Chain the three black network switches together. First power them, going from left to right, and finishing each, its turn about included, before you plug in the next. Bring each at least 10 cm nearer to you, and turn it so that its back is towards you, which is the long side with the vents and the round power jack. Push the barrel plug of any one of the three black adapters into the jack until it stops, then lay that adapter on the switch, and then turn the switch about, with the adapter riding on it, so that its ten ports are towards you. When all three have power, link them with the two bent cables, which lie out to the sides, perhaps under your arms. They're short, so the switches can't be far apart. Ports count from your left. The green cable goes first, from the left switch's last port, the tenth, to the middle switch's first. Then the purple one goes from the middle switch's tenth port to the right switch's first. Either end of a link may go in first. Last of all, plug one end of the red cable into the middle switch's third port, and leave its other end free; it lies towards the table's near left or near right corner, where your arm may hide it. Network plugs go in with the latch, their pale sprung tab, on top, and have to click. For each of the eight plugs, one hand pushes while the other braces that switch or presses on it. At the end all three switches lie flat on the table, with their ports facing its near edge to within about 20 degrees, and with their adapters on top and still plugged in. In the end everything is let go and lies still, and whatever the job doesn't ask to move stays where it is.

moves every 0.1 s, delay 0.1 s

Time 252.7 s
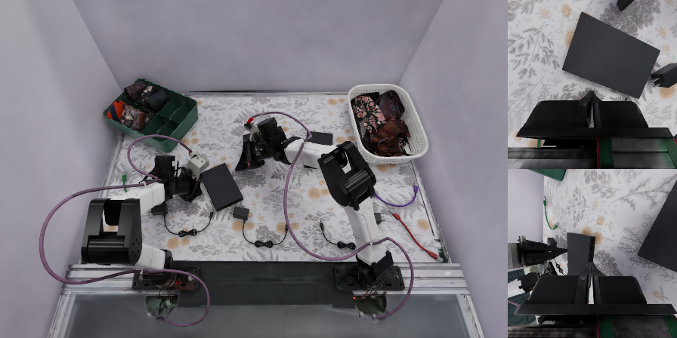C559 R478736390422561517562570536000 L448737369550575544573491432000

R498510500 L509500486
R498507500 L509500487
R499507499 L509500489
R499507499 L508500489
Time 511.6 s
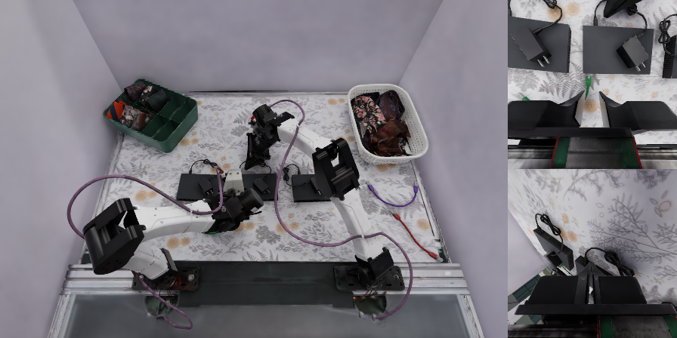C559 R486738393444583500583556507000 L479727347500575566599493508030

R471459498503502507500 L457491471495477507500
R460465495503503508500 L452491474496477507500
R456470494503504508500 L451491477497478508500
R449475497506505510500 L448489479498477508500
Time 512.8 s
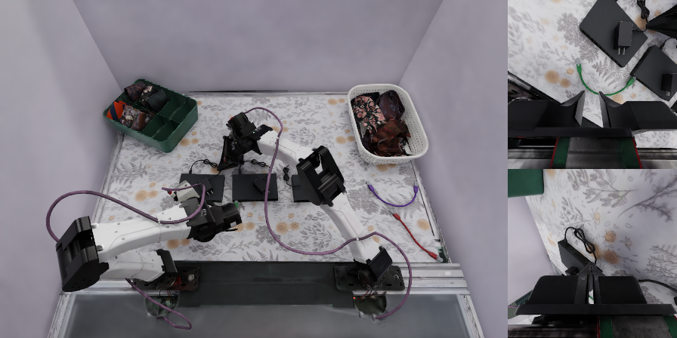C559 R462739393434575511576565508000 L451720334468578554579490561030

R492480501501501504500 L463512511499487512500
R493480501501501504500 L472510508499492511500
R493480500501501504500 L478511503498496511500
R494481500501501504500 L482513500497499511500
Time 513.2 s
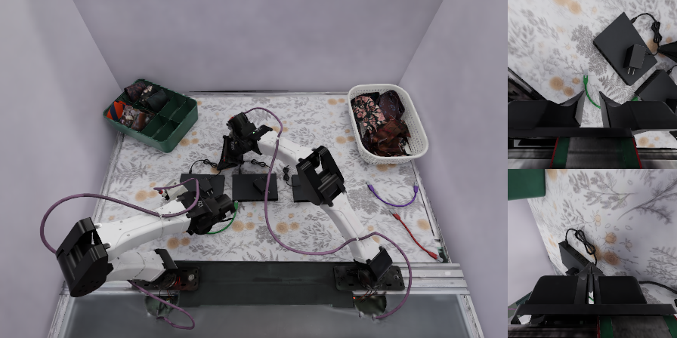C559 R461739393434574511575565508000 L446722338460576552571490570030

R494481500501500503500 L483515498496500511500
R496482501502500503500 L482515497496500510500
R497483501502500503500 L483514497496499510500
R498484502502500502500 L483513497496499510500
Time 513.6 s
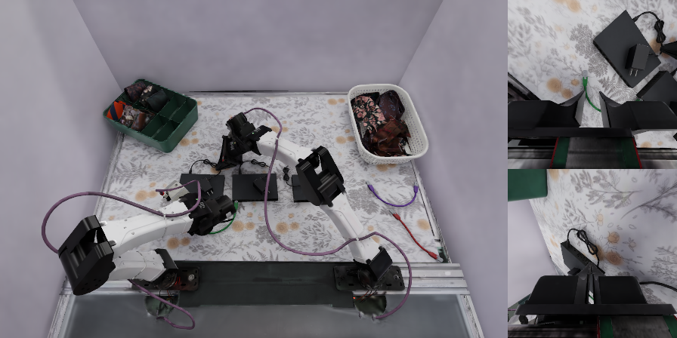C559 R460739393434574512575566507000 L446726338460576552571490570030

R498484502502499502500 L483512497496499510500
R498485502502499502500 L482510496496499510500
R499486501 L482507496496499510500
R500491499 L482505496496500510500
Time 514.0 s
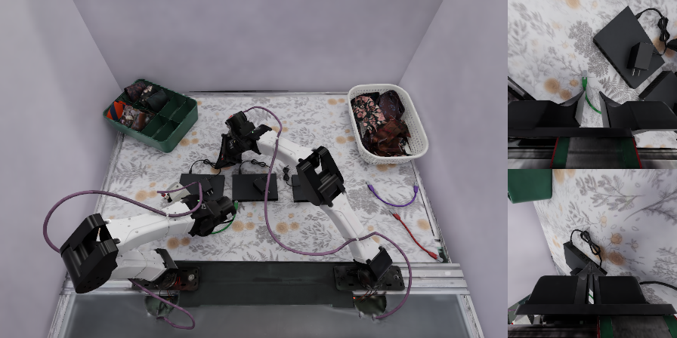C559 R459736394432573513574567508000 L446728338460576552571490570030

R501495498 L482504496496499510500
R502500498 L481504495496499510500
R502504498 L481504495496499510500
R502504498 L482504494496500510500
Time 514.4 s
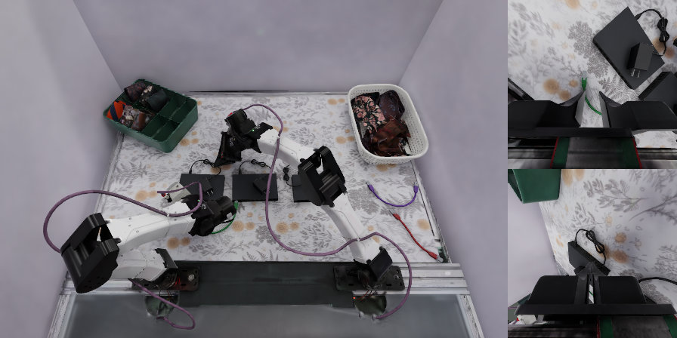C559 R459734393432572513573568508000 L445728339458575551571491570030

R501504499 L487502495496501508500
R501503500 L492500496497501505500
R501503500 L496499498
R501503501 L498500499
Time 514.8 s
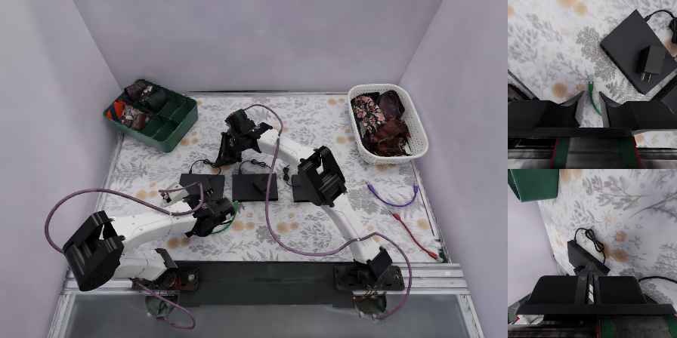C559 R460734393432572512573568508000 L441729337453573549571499570030

R500503501
R500502501
R500503501
R500502501
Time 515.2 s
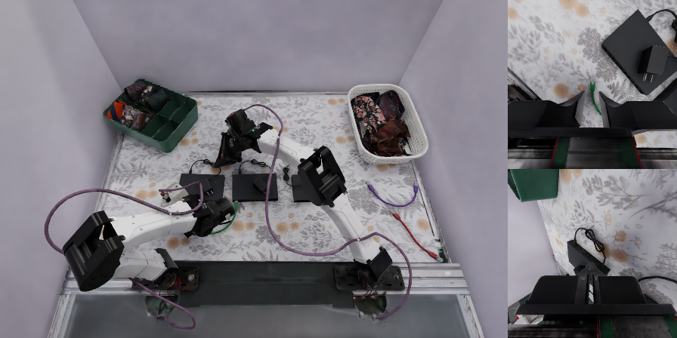C559 R459734393432572512573568508000 L441729337453573549572500570030

R500503500
R500503500
R501504500
R501504500
R501503500
R500503500
R500503500
R500503500
R500503500
R500503500
R500510499 L498505504500501499500
R500515499 L495509507500503500500
R500517499 L494510508500503500500
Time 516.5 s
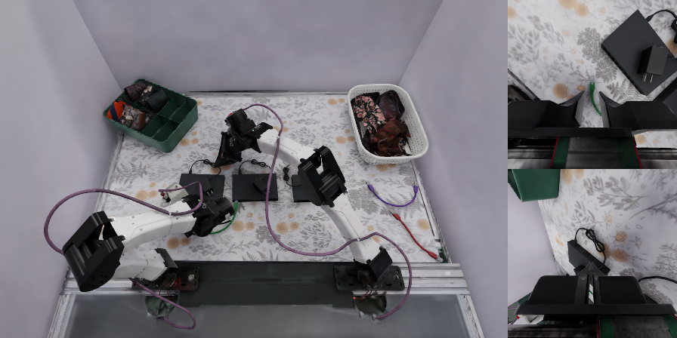C559 R459733393432572513573568508000 L440730338453574549571499570030

R501521497 L497510508500504500500
R501524496 L501508508501505500500
R501525495 L501508507501504500500
R500519497 L502506506501504500500
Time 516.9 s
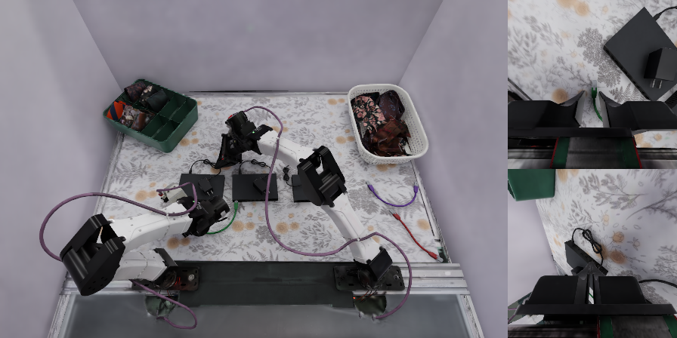C559 R460737393432572512573567508000 L438733339454574549573500568030

R499517496 L502506506
R498517494 L503506505
R499518492 L502508504
R498515493 L502506503
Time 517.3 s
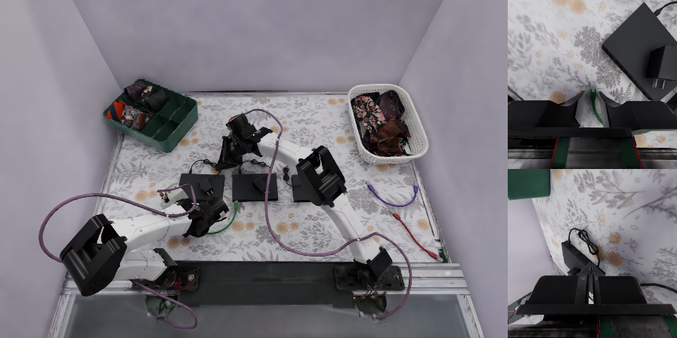C559 R460740392432572512573567508000 L439735340455574551574499567030

R498510495 L501504502
R499507496 L501502502
R499508496
R499508496
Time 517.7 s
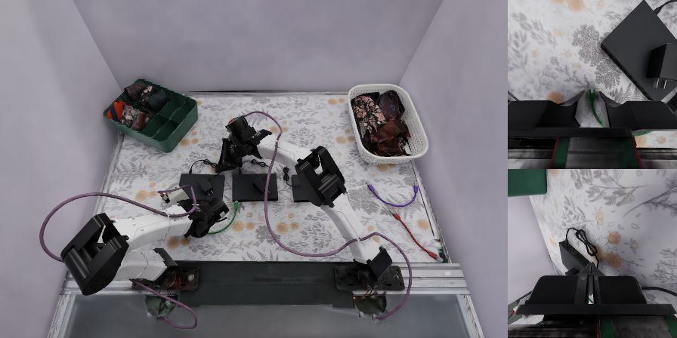C559 R460740392432572512573568509000 L439736340456574551574498567030

R500508496
R500507496
R501505496
R501502497
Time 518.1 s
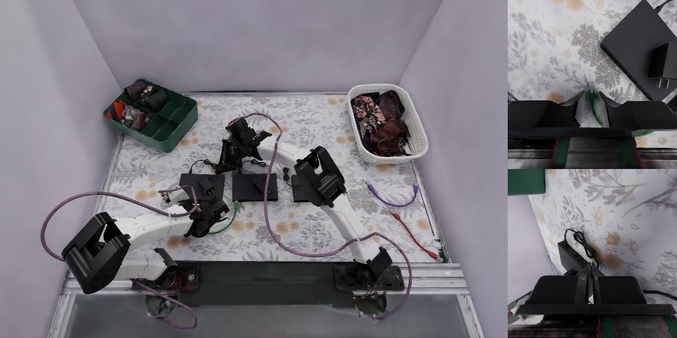C559 R459742391431572512573568509000 L439736340456574551575499567030

R500501498
hold
hold
hold
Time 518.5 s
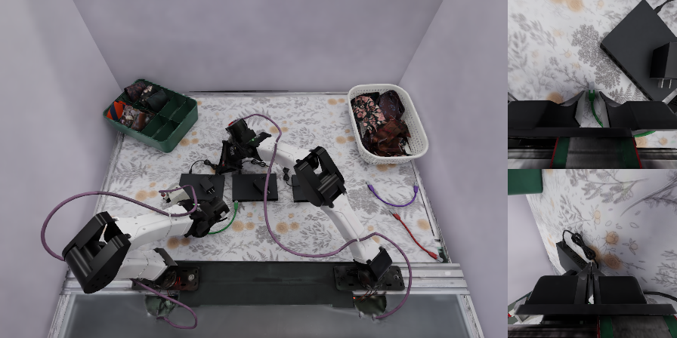C559 R459743391432572513573568509000 L439736340455574551575499567030

hold
L500500500500500500470
L500500500500500500470
L500500500500500500480
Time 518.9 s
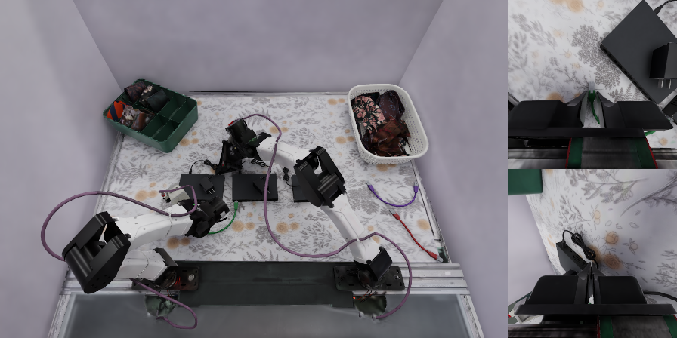C559 R459743391432572513573568508000 L439736340455573551575499567012

L500500500500500500490
L500500500500500500490
L500500500500500500490
hold
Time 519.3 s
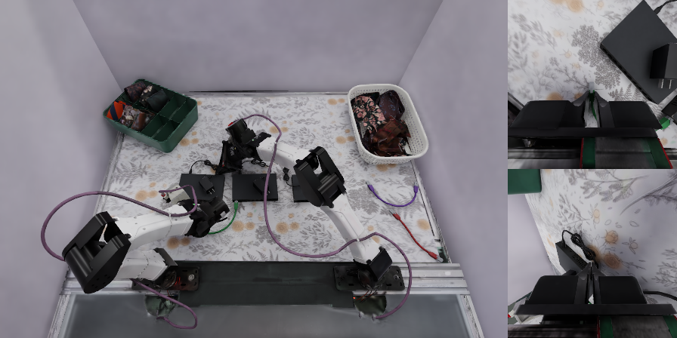C559 R460743391432573512574567508000 L439736340455573551575499567012

R500498501
R500498499 L502489500
R499499497 L504479500
R499499497 L510479502498508498490
R499499497 L516481505497514497490
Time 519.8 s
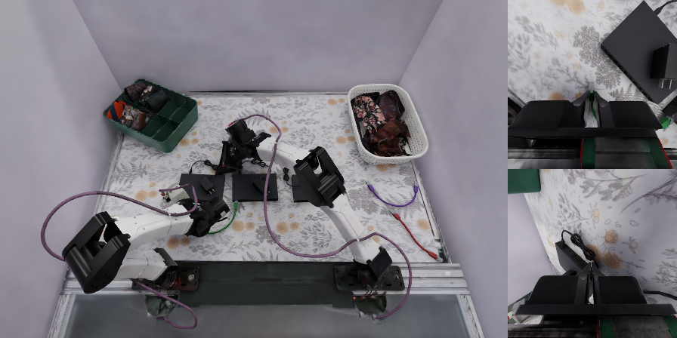C559 R460743390432573512574567508000 L439734341455573551575500566012

R500499497 L522489505496521496490
R500499498 L528495505495525496490
R500498499 L533498507495527495490
R499498500 L536499507496528495490
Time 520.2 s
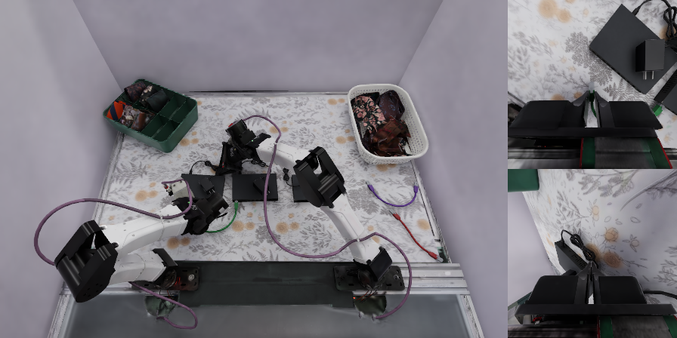C559 R460743389433573512574567507000 L442731343464575556586502552012

R499498501 L538500506497529495490
R499498501 L538501506498530495490
R499498501 L539502506500530495490
R499498501 L539502507501530495490
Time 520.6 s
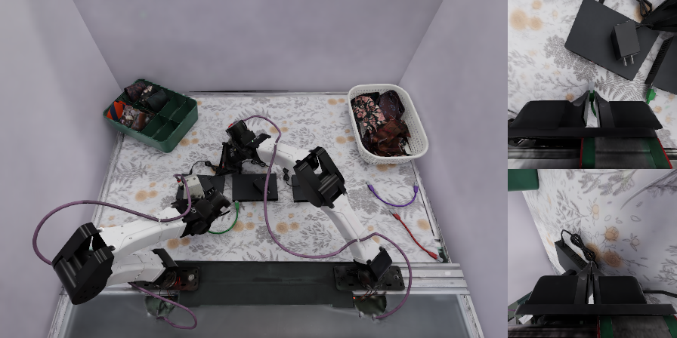C559 R460743389433573512574567507000 L449732345478576561595504530012

R499498501 L540502508503531495490
R499498501 L540501509504530494490
R499498501 L535499507504523494490
R499498501 L533497510504518493490
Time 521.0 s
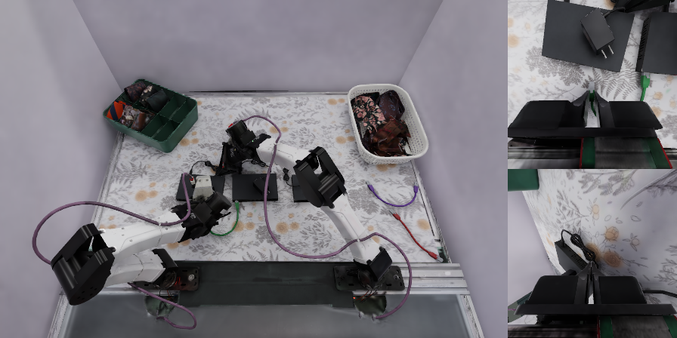C559 R460743389433573512574567507000 L454734346491576565600506506012

R499498501 L530496512504514492490
R499498501 L527499512503512492490
R500498501 L522499509502509493490
R500498501 L520498509501507493490
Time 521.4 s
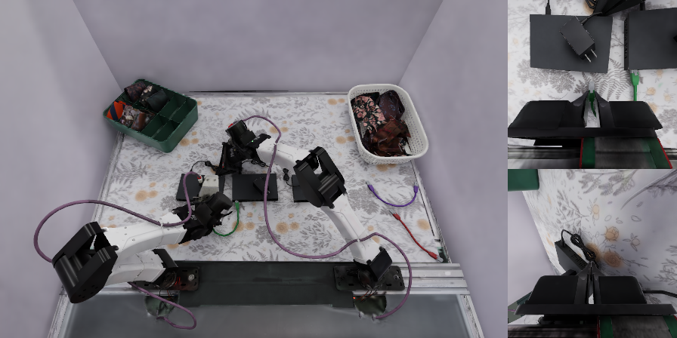C559 R460743389433573512574567508000 L458735349498574567600506496012

R500498501 L518497511501505492490
R500498501 L517498512501504492490
R500498501 L517497514501504492490
R499498501 L518496512501504492490
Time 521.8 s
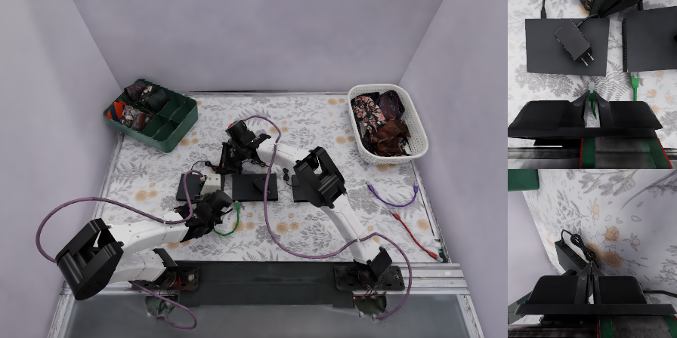C559 R460743389433573512574567508000 L458736351498574567600507495012

L518494509501503491490
R500498501 L519493507502503491490
R500498501 L519492507502503491490
L518492507502503491490
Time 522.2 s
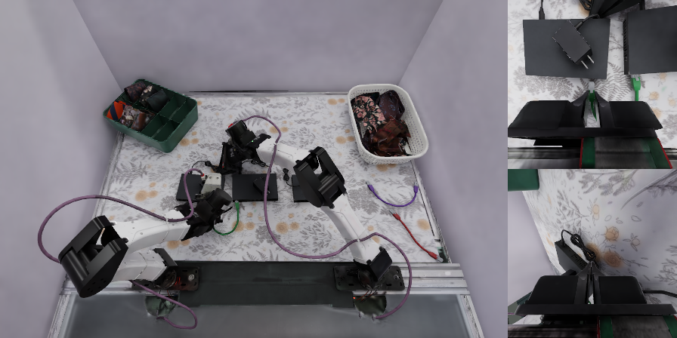C559 R460743389433573512574567508000 L458736351498575567600507495012

L518492506502503491490
L516492506502503492490
L513493505502502494490
L509494504501501496490
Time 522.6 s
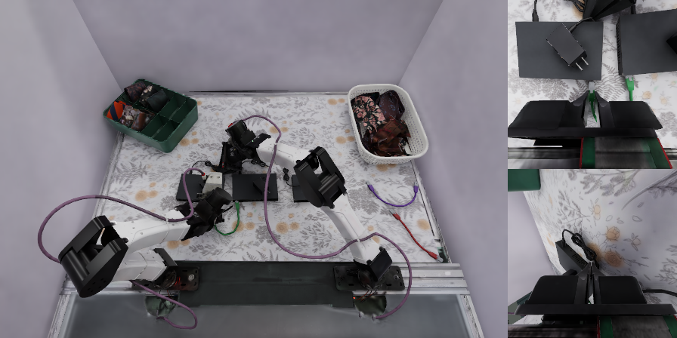C559 R460743389432573512574567508000 L461736352504574567600502492012

L505494504501500497490
L503496503
hold
hold
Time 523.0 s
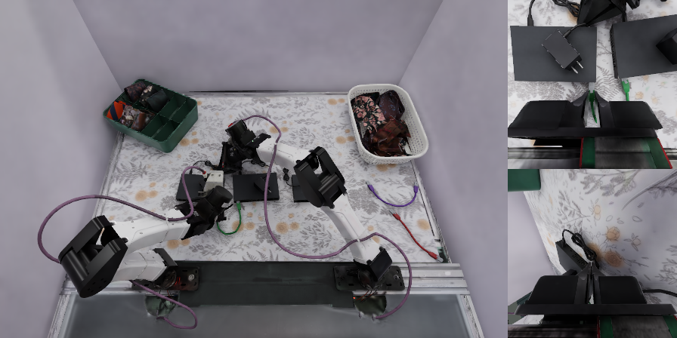C559 R459743389432573512574567508000 L463735353506574567600499492012

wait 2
R501500498 L498499502501501500490
R503500495 L498499504501503500490
R503501495 L498499504
R503501495 L498499503
R501503497
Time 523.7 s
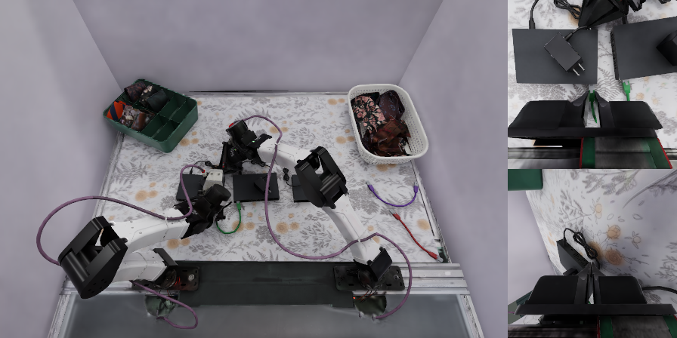C559 R460741389432572513573568508000 L462734354507574567600499491012

R501505497
R501505497
R501505497
R501505497
